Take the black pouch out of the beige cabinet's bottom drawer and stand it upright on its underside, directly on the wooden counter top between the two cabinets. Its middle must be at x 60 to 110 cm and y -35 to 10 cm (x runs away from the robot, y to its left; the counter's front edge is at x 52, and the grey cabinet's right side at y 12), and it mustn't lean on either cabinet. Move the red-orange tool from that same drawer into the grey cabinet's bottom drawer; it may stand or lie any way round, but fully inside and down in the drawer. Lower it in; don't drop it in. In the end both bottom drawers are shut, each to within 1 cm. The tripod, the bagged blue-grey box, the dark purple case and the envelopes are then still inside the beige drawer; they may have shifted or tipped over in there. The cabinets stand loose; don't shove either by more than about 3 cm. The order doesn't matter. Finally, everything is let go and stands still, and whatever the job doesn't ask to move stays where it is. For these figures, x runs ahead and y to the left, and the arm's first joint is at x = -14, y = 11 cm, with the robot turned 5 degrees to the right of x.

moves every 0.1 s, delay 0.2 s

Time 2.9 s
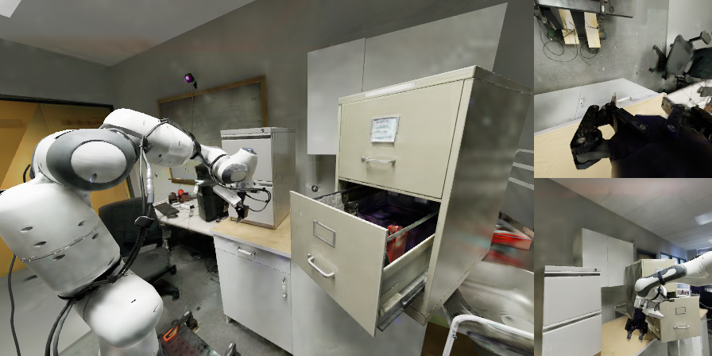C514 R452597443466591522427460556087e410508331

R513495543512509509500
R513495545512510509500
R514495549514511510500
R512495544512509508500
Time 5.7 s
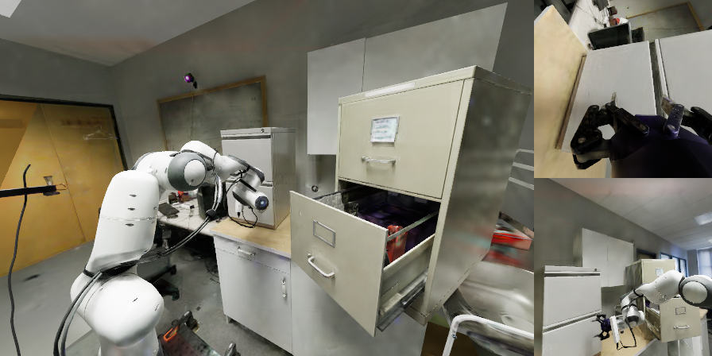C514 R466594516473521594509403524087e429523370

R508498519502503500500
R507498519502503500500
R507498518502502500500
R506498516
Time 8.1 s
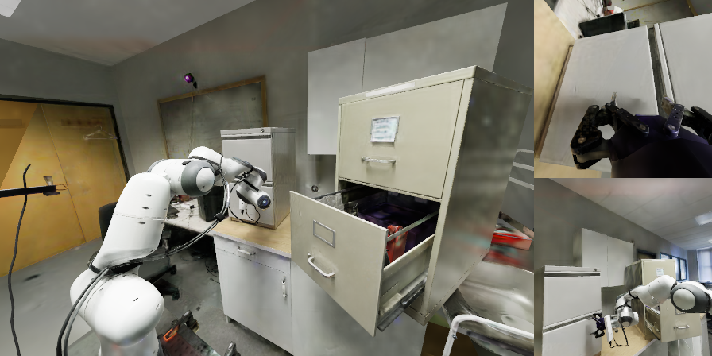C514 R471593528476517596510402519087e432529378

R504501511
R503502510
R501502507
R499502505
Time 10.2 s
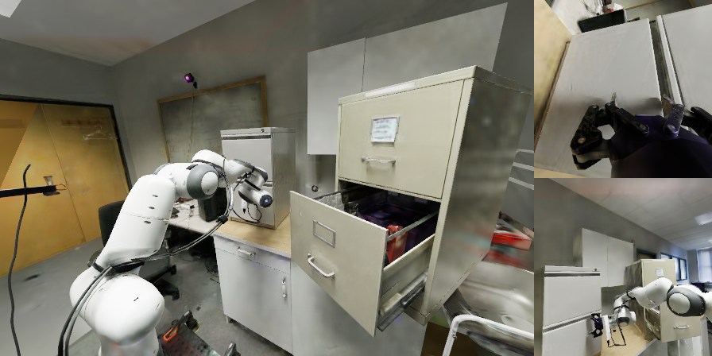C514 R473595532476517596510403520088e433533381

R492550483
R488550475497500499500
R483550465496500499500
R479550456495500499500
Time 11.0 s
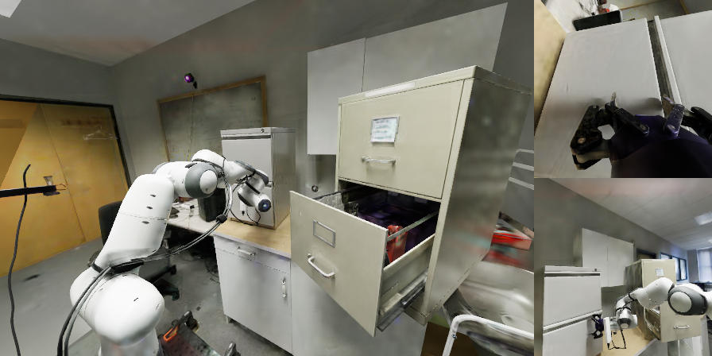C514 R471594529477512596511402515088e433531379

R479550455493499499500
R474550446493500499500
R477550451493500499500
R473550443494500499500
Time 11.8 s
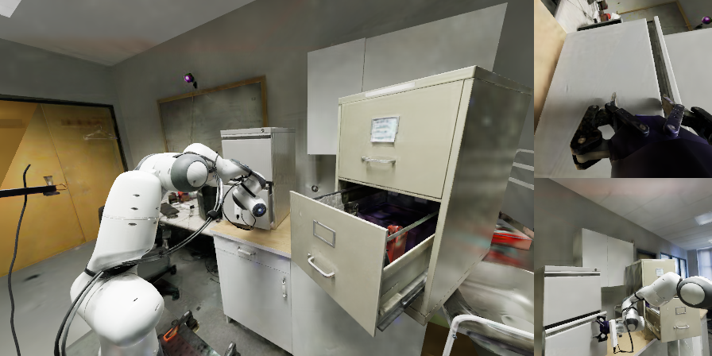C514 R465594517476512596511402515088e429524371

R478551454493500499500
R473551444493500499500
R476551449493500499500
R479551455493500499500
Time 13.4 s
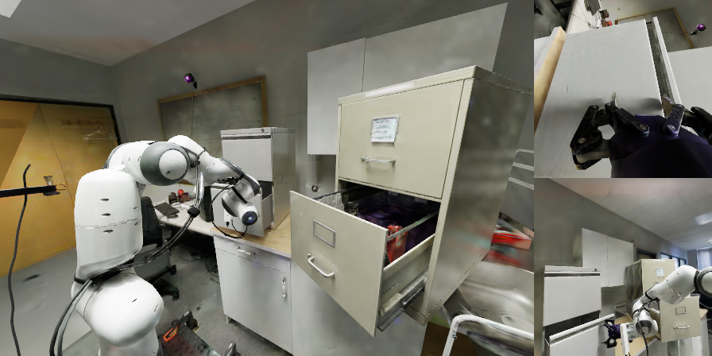C514 R455594498475511596512402514088e422514357

R481551457493501498500
R477551450493501498500
R479551453493501498500
R474551443493500498500
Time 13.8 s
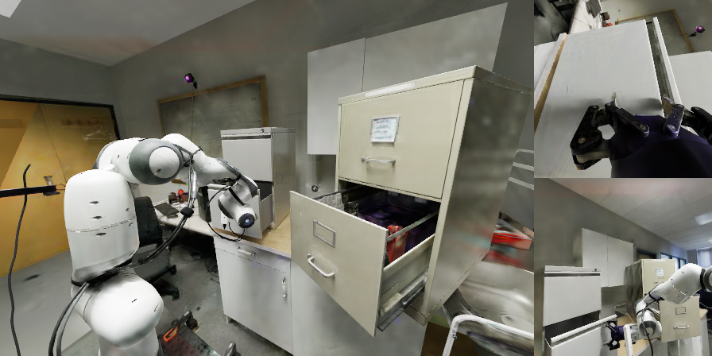C514 R453594493475511596512402514088e420513352

R476551448493500498500
R479552454493500498500
R481552457493501498500
R479551453493501498500
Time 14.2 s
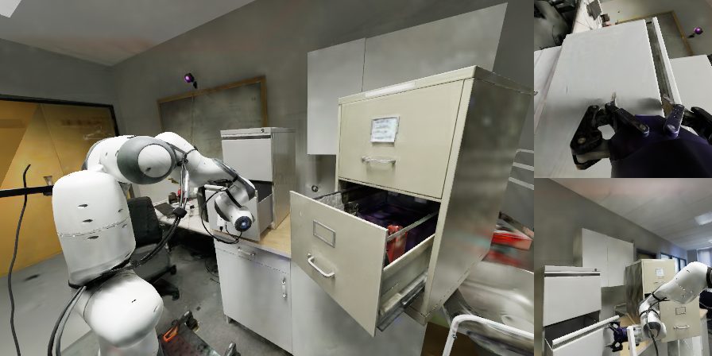C514 R450594487475511596512402514088e418511348

R476551448492501498500
R478551451492500498500
R477551450492500498500
R479551454493500497500
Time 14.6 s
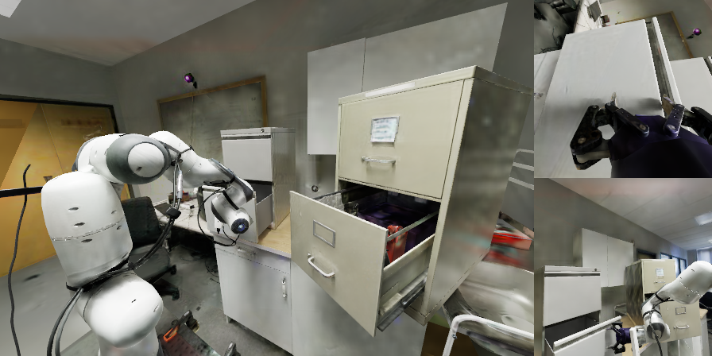C514 R448594483476511596512402514088e416510345

R480550454493500497500
R480550455493500497500
R481549456493500498500
R481549458493500498500
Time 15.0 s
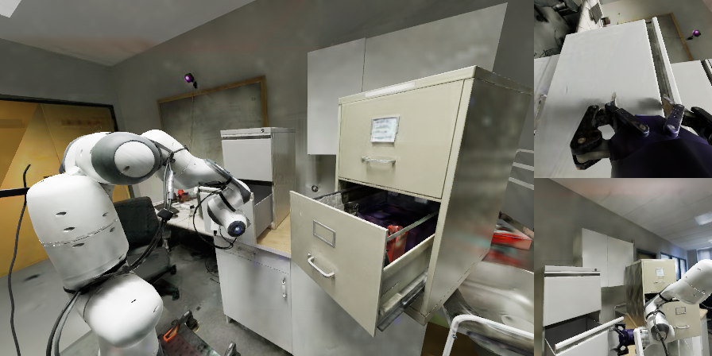C514 R445594478475511596512402514088e414509341

R482549459493500498500
R483549460493501497500
R483548460493501497500
R483548461493501497500
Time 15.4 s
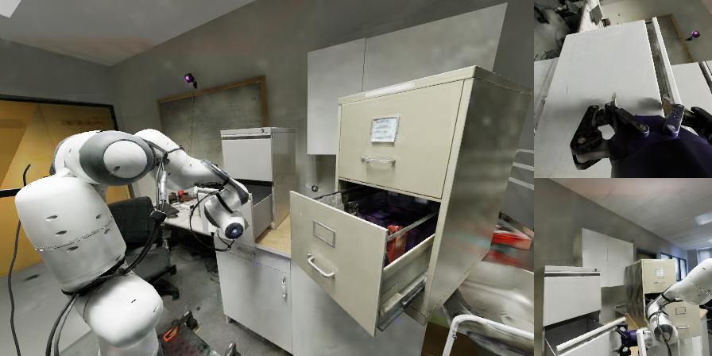C514 R443594475475511596512402514088e412509338

R485548464493501497500
R486548467493500497500
R488548470493500497500
R488548471493500497500
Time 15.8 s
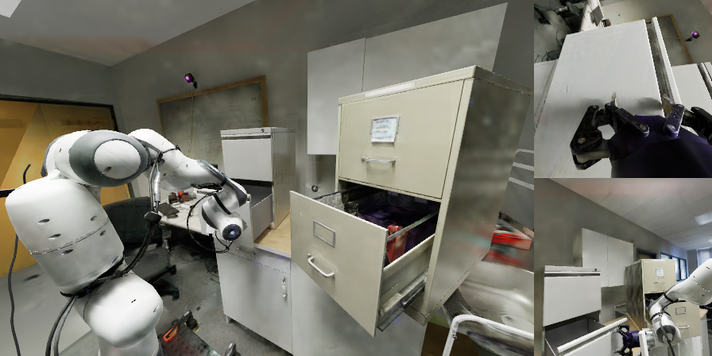C514 R442594472475511596512402514088e411508335

R489548472493500497500
R489548472493500497500
R489548472493500497500
R489548472493500497500
R492535479493500497500
R496521486493500497500
R498511492493500497500
R501500497493500498500
R500498497494501499500
R499497496496501499500
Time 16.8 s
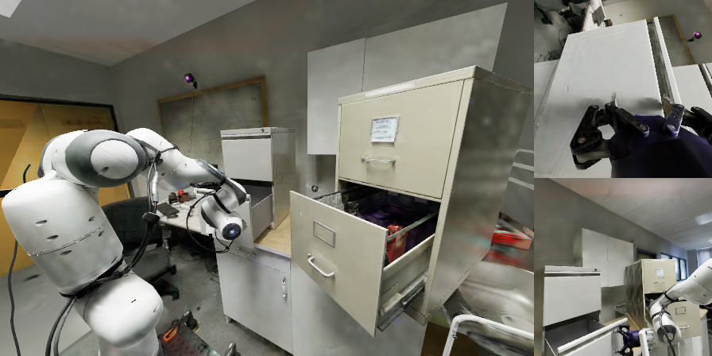C514 R442594472475513596511402516088e410508334

R496497487
R494497478
R497494467498500498500
R500491456497499496500
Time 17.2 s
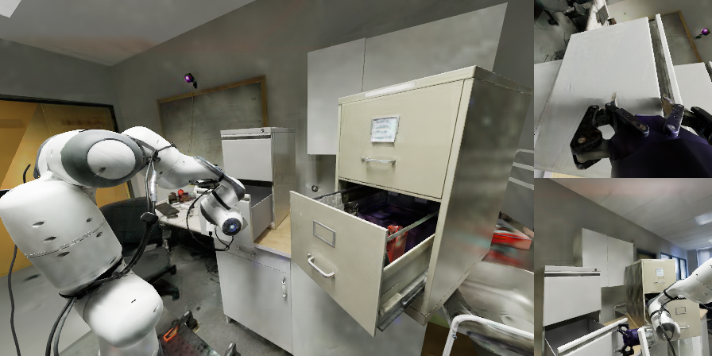C514 R443594472476517595511403520087e409508333

R510485451494499494500
R518479449492499492500
R520477453492499492500
R521476454491499492500
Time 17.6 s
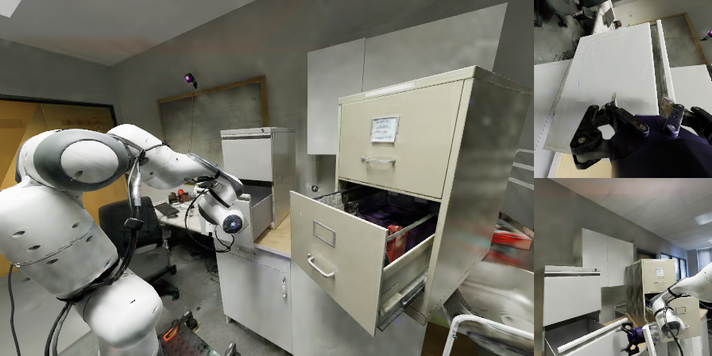C514 R445592464474523594507404526087e406508326

R521478455490498491500
R522480455489498491500
R516485464492499493500
R517485465492499493500
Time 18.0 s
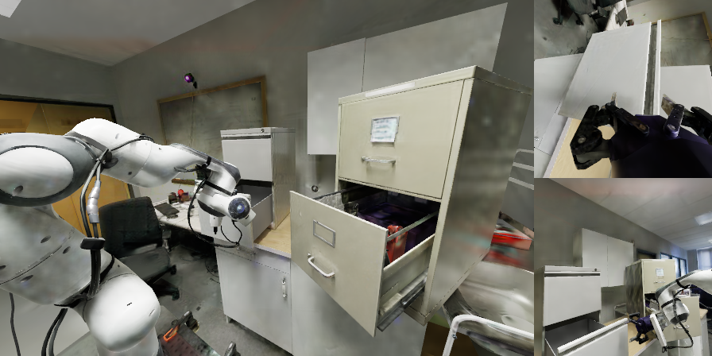C514 R453585453475535590498407536087e400509316

R517485466491498493500
R521483463489497492500
R515484470492497494500
R515483469491496494500
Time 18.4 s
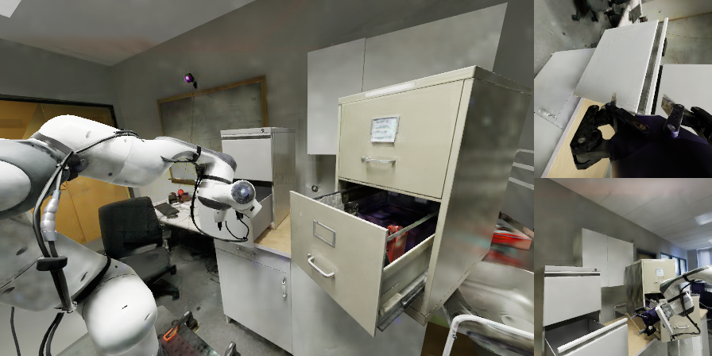C514 R461580444478547586491412546087e395511311

R516484468490496494500
R519483465489495494500
R514486471491496496500
R515486470491496495500
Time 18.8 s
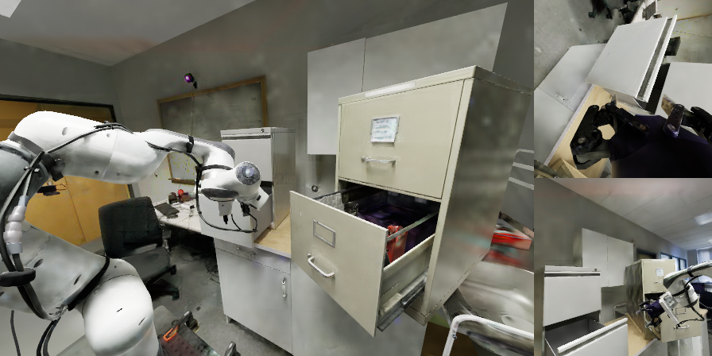C514 R469574436481557580483418554087e392512309

R517487469489495495500
R520486466488495494500
R515488472490496496500
R517488472490496495500
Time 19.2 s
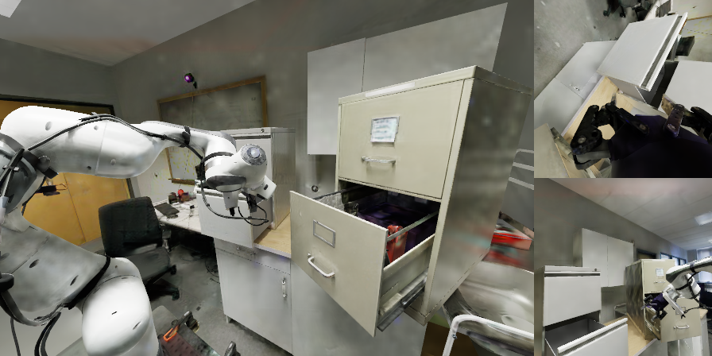C514 R477569428485566574476425562087e390512310

R519490472488495495500
R523489469486495494500
R519491475489495496500
R521491476488496497500
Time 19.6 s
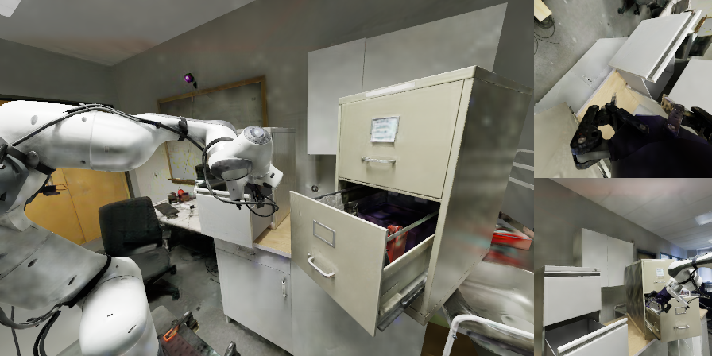C514 R484564419490574566470434569087e390512311

R522492474487496496500
R526490471486496495500
R520492476488496497500
R521492476488496497500
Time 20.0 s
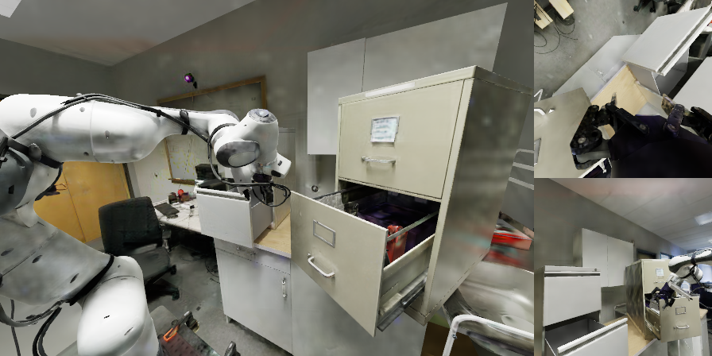C514 R493560412495582558465445576087e392511313

R523492474487496497500
R527491471486496496500
R521493477488496497500
R522492477488496497500
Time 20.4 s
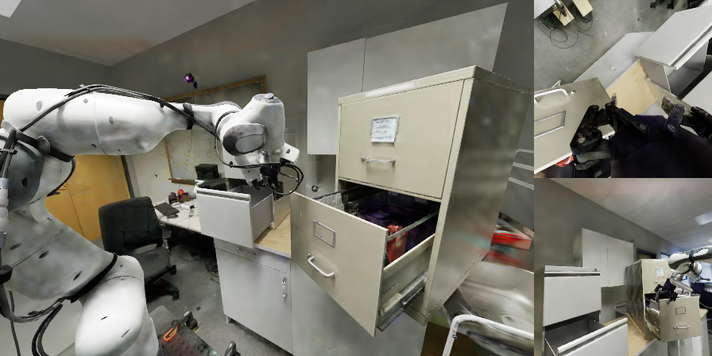C514 R502556404501588548461456581087e395510316

R524492475487495496500
R528490472485495495500
R521493477488495497500
R524496477488495497500
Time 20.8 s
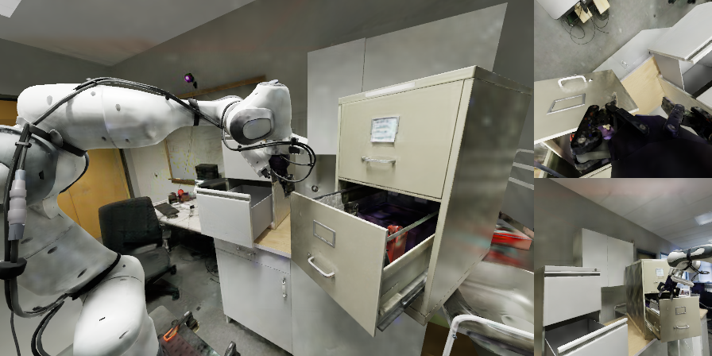C514 R509553398507592539459467585087e398509319

R527499476488494497500
R531500473487494497500
R534508475488493498500
R535515477489493499500
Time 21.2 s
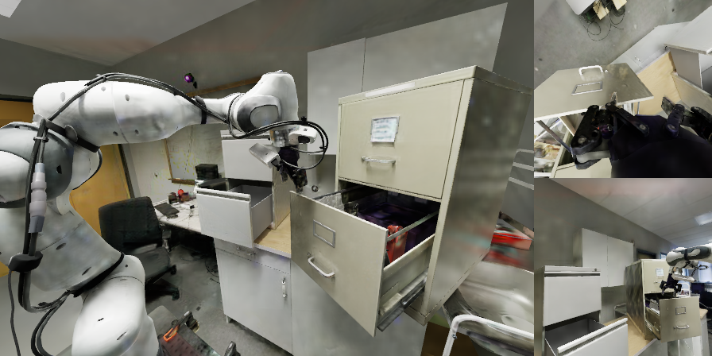C514 R520549390515595527458481589087e403508323

R536521480490493499500
R537527483491493499500
R538530487493494499500
R537532488494494500500
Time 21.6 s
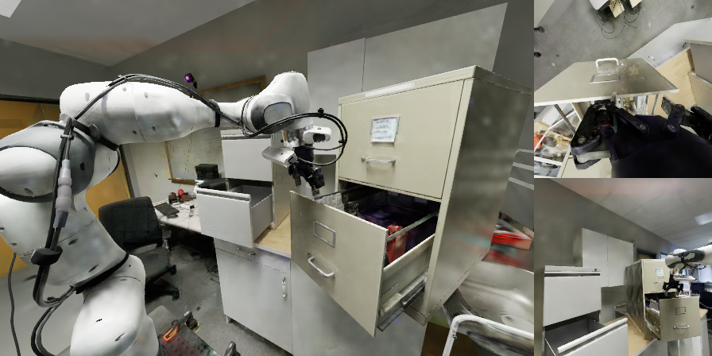C514 R532552383518597517457492590087e410508326

R526525491496494500500
R521528489496494502500
R517526488495494502500
R506520486495494503500
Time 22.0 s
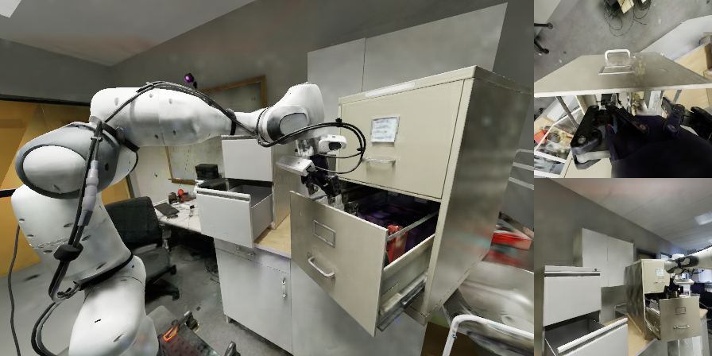C514 R542559380521597513457497590087e417508330

R495515485496494504500
R485509486497494505500
R477506485497494505500
R469506483497494506500
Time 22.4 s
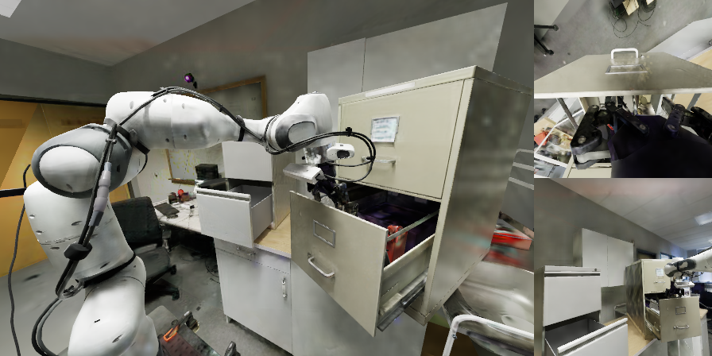C514 R546564377520598509457500590087e420509331

R462506481497494507500
R451507477498494507500
R443508473498494507500
R432510466497495508500
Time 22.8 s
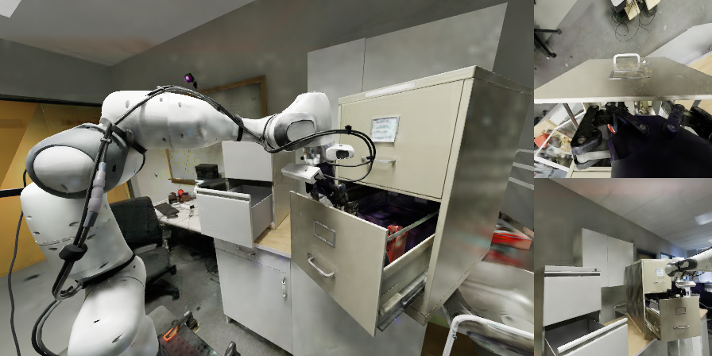C514 R544564375518598508456501590087e418509330

R436510468497496508500
R430511465497497508500
R439511470497497508500
R438512469497497508500
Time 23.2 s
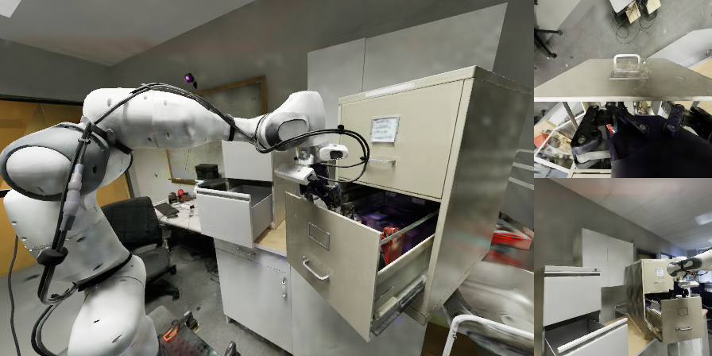C514 R539564372517598507454501589087e414508328

R439512469497497508500
R440512470498497508500
R446512473498498508500
R448513474498498508500
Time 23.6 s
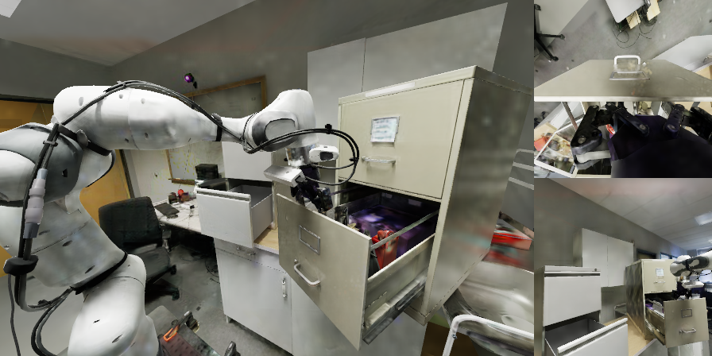C514 R531564368516598506454502589087e407508324

R450513475497497508500
R453513477497497508500
R455513478497497508500
R457513479497498508500
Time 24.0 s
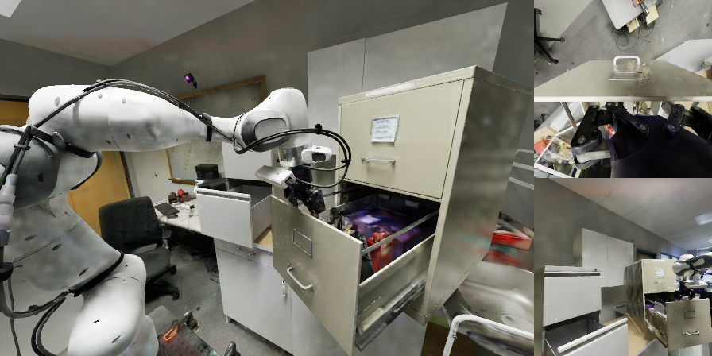C514 R524564364515599506454501589087e401508320

R458514479497498507500
R458514479498498507500
R458514479498498507500
R460514480497498508500
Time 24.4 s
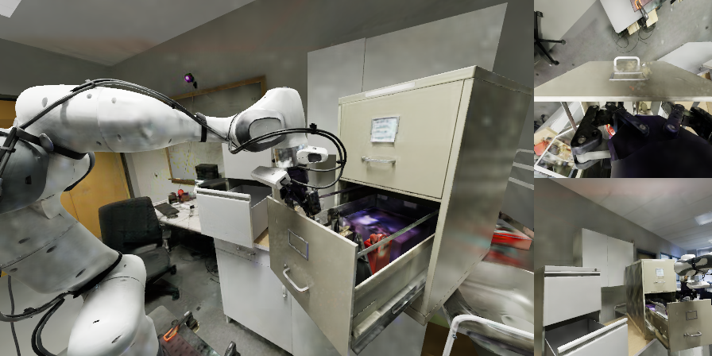C514 R521564363514599506454501589087e399509319

R462514482497498508500
R465514483497498507500
R467514484498498507500
R468514485498498507500
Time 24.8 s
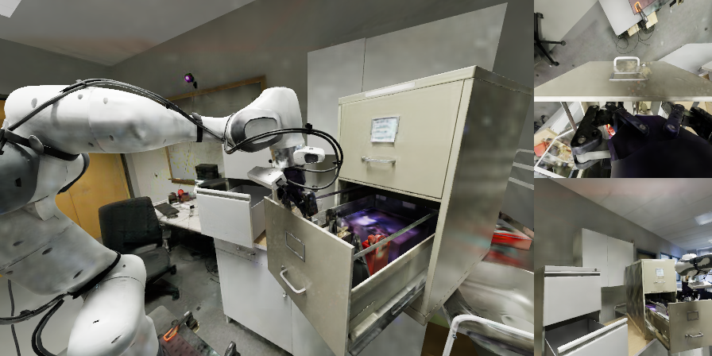C514 R519564361514599506454501589087e396509318

R469514485498498507500
R469514485498498507500
R469514485498498507500
R469514485498498507500
R482511492498498506488
R495507500499497505488
R496507501499497505491
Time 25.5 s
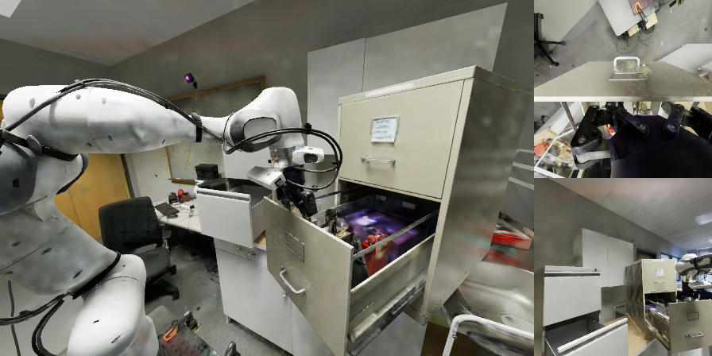C514 R518564361514599506454501589086e396509318

R509505507500497504500
R522503512500497502500
R533501517501496501500
R530502516502496501500
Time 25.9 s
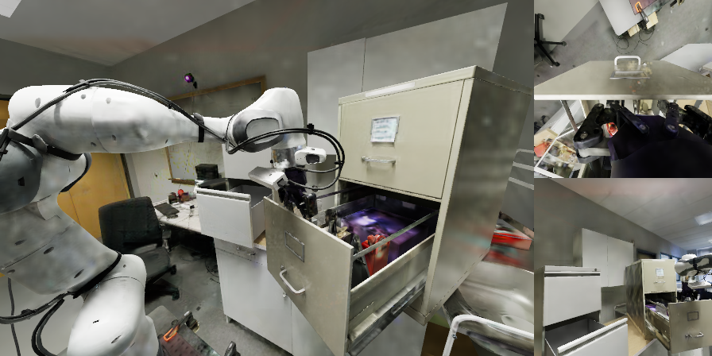C514 R520564361514599505454502589076e398509319

R533505515502496502500
R536506514503495502500
R541507513504495501500
R533507511503494501500
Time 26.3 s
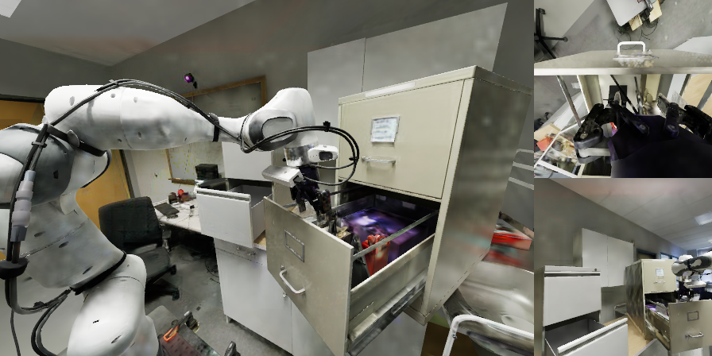C514 R531564364516599505455503589076e406508323

R535508511503494501500
R537508511503493501500
R542508511504493501500
R534508510504494501500
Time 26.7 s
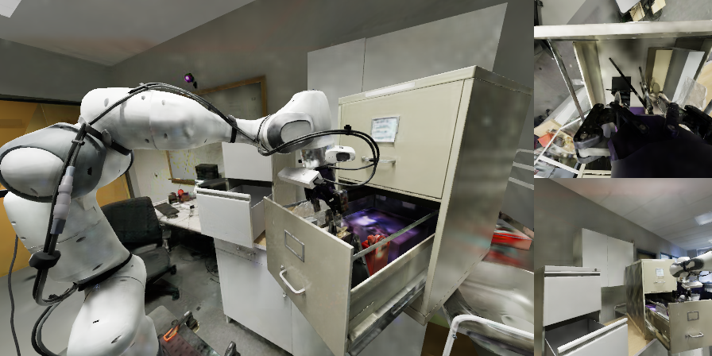C514 R541565365519598506455503589076e414508327

R536509509503494501500
R539509510503494501500
R543508510504494500500
R536508508504494501500
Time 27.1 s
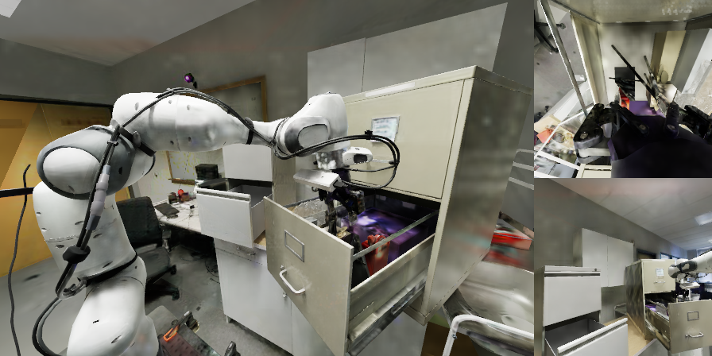C514 R554566367521598507455503589076e424510332

R538510508503494501500
R540510509503494501500
R542510510503494500500
R537510510503494501500
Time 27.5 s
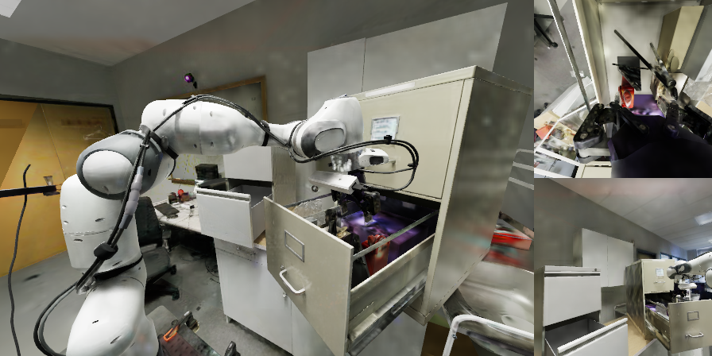C514 R566568369523597509454503589076e433513336

R533511510503494501500
R527510510503494502500
R522509510503494502500
R517508509503494502500
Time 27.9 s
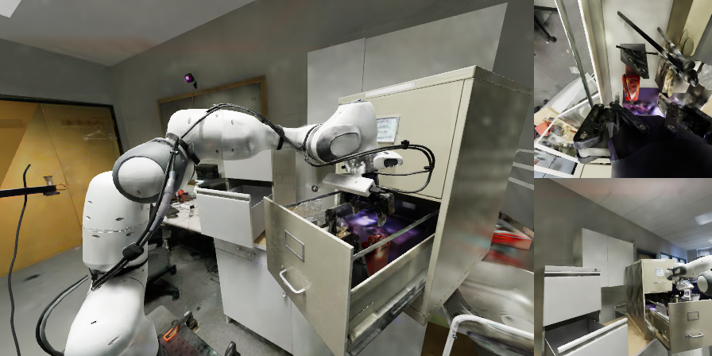C514 R576570371524597509454503589076e443517340

R512507507503494503500
R509506506503494503500
R507506505503494504500
R505506505503494504500
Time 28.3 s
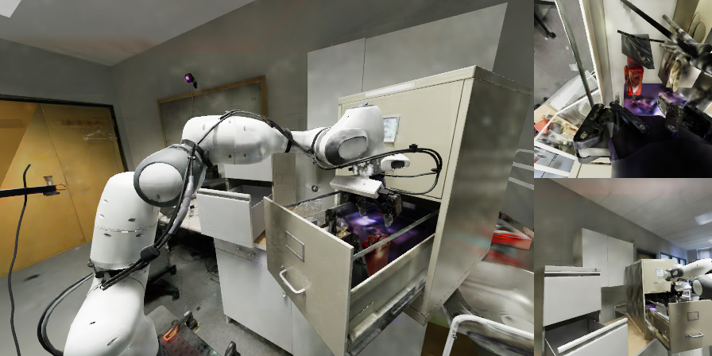C514 R583572373526596509454504588076e448521343

R504507505503495504500
R503506505503495504500
R499506504503495504500
R497505502503495504500
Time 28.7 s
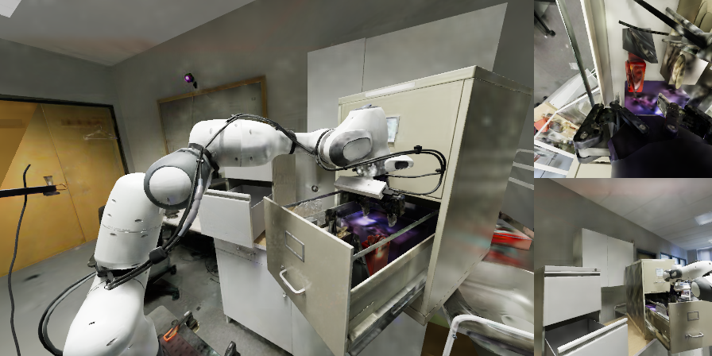C514 R586573374526596510453504588076e451523344

R495504501503495505500
R494503501503495505500
R493503501503495505500
R493504502503495504500
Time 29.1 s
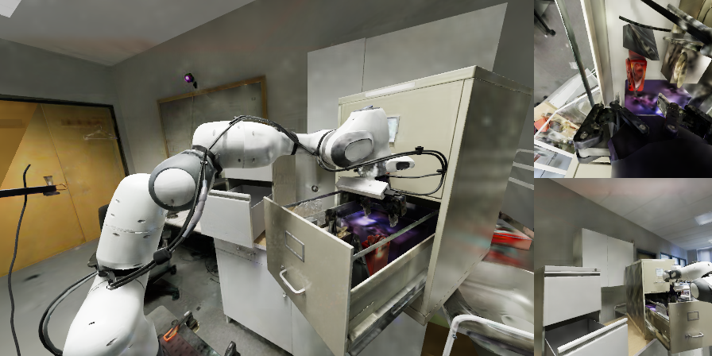C514 R587573375527596509453504588076e453524344

R495504501502495503500
R497503501502496502500
R498501501501497501500
hold
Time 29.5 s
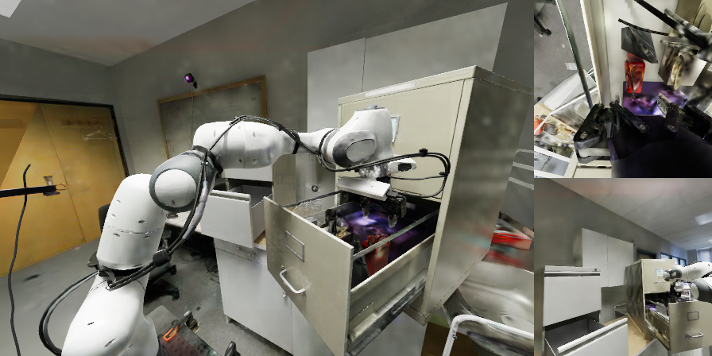C514 R586574375523597512451501587076e453524344

hold
hold
hold
hold
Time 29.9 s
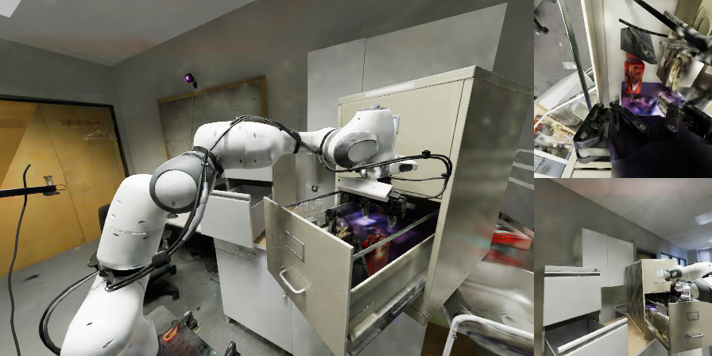C514 R586574375522597513449500586076e454524344

hold
R502511500
R504522501
R505533502
R506540502
R504532502
R502529502
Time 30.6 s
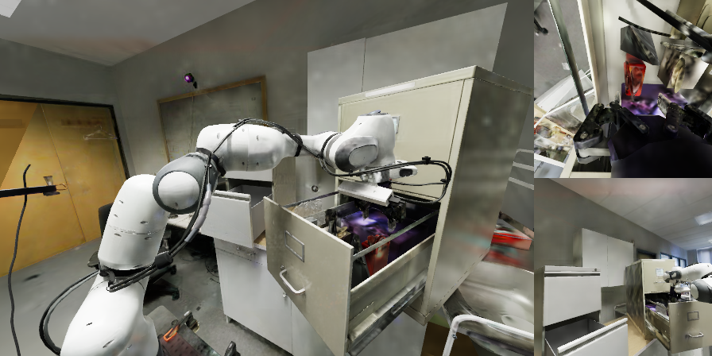C514 R587579375521597513449500586076e455525344

R500524501
R498522501
R498516501
R497515501
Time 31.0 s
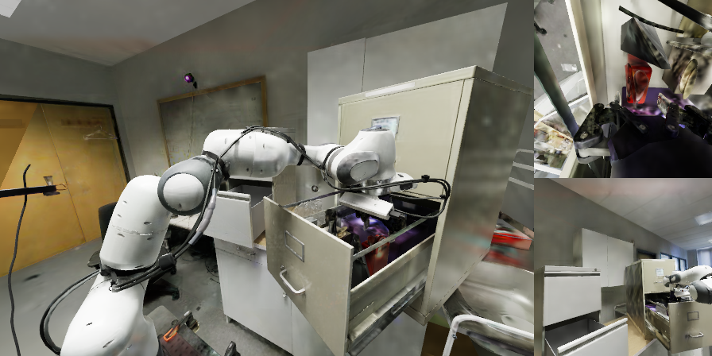C514 R588587376521597512449500586076e456526345

R497513502
R497513502
R497513502
R497513502
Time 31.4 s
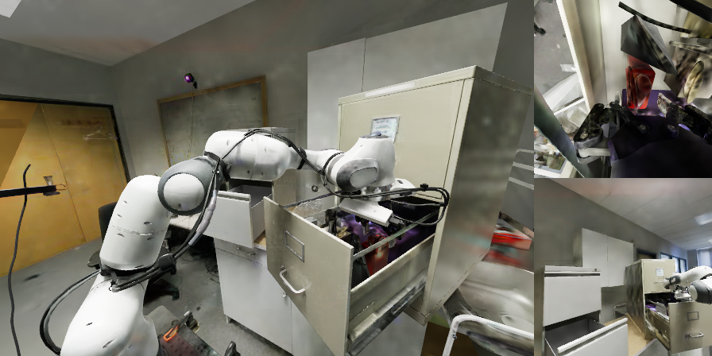C514 R588591375521597512449500586076e456526345

R497513502
R497512502
R498509502
R498506502
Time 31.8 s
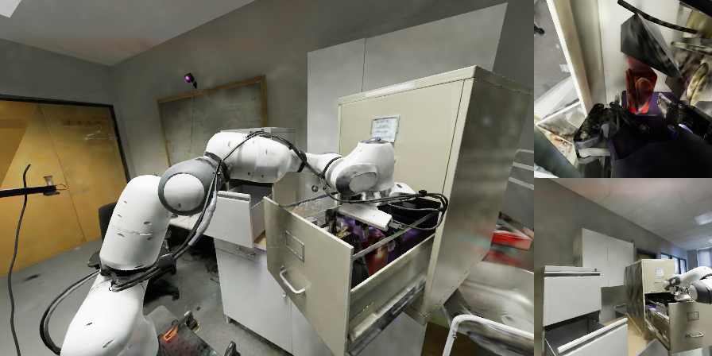C514 R588594375521597512449500586076e456526345

R498504502
R498503502
R498503502
R497502501
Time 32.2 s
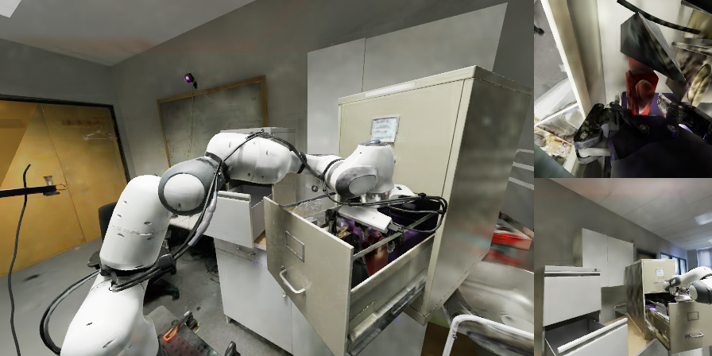C514 R588596375521597513449500586076e456526345

R496501501
R495498500
R495498500
R496497499
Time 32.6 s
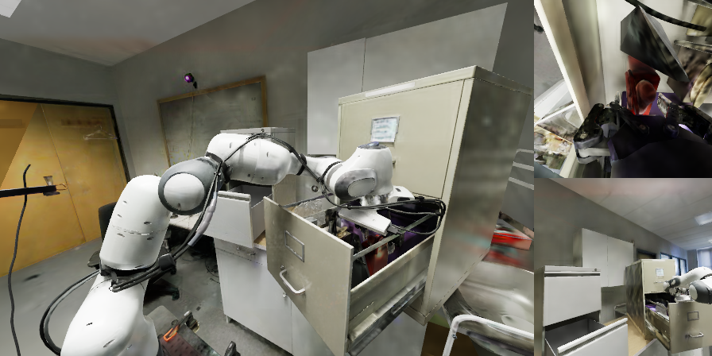C514 R588597376522597513449500586076e456526345

R498498498
R500499498
hold
hold
